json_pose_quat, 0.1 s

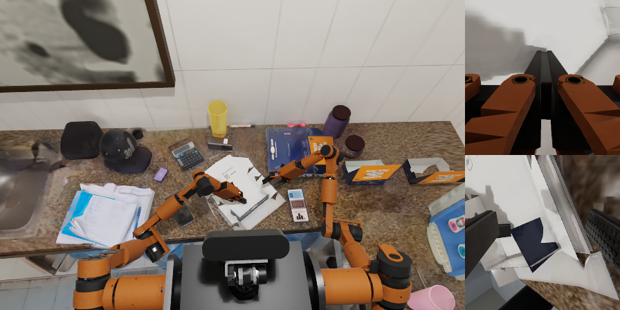R 493 -159 61, -6 64 -77, 7 -76 -64, 73. L 427 -37 25, 0 -56 -83, -1 -83 56, 0. Camera -83 21 1257, 53 -1 -85, -3 -100 -1
{"right": {"position": [0.493, -0.159, 0.061], "rotation": [0.342, -0.939, -0.041, 0.016], "gripper": 0.073}, "left": {"position": [0.427, -0.037, 0.025], "rotation": [0.291, 0.957, -0.005, 0.002], "gripper": 0.000}}

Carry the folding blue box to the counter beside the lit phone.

{"right": {"position": [0.490, -0.153, 0.064], "rotation": [0.341, -0.939, -0.044, 0.019]}}
